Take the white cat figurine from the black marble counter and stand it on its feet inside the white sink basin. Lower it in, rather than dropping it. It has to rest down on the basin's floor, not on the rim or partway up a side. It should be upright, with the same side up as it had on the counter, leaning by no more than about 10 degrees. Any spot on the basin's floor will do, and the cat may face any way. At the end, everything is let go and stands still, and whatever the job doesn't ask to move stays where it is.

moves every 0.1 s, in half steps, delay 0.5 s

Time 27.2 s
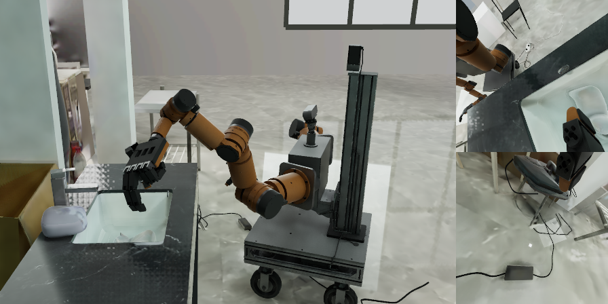C520 R500818983428568510482495402150e602791948 L432673626522594524530517406116e504649674 E500512

hold
hold
hold
hold
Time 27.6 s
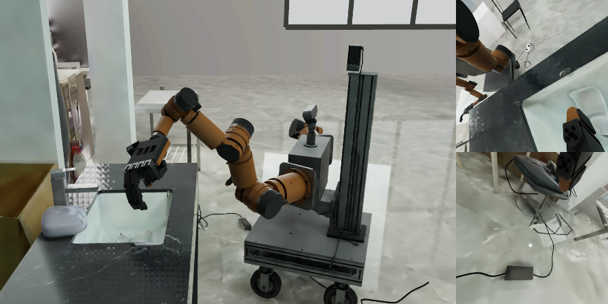C520 R500818983428568510482495402150e602791948 L432672626522595524530517406116e505649674 E500512

hold
hold
hold
hold
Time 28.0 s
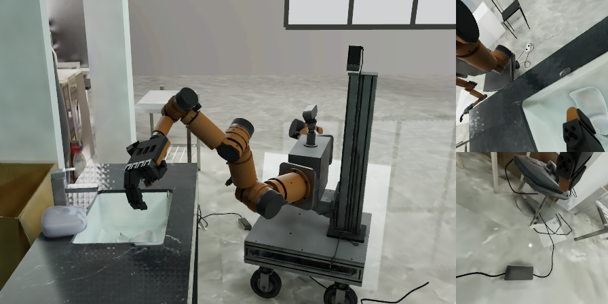C520 R500818983428568510482495402150e602791948 L432672626522595524530517406116e505649674 E500512

hold
hold
hold
hold
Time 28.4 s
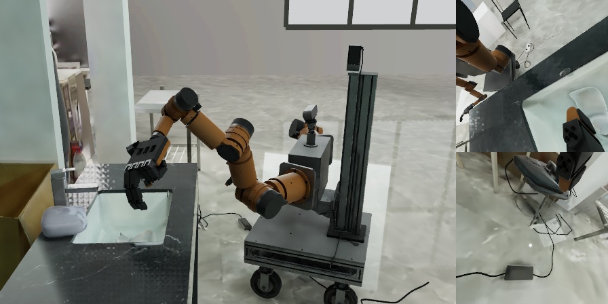C520 R500818983428568510482495402150e602791948 L432672626522595524530517406116e505649674 E500512

done
